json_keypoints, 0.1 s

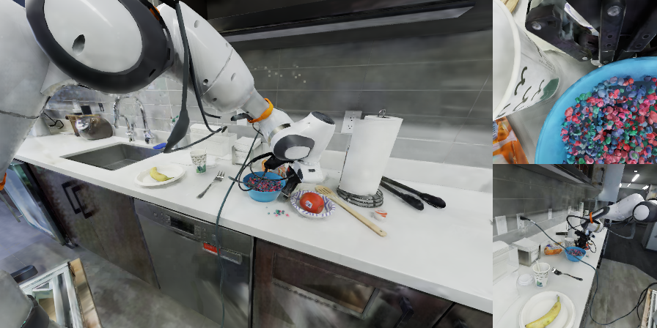R 701 -152 18, 16 30 -94, -98 -4 -18, 0. Camera 165 -393 402, 70 59 -40, 65 -76 1
{"arm": {"points": [682.5, -187.7, 131.1, 711.1, -151.8, 19.7, 691.3, -152.6, 16.2]}}

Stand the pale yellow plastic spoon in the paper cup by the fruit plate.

{"arm": {"points": [680.8, -188.7, 132.5, 709.3, -153.1, 21.1, 689.5, -154.0, 17.6]}}
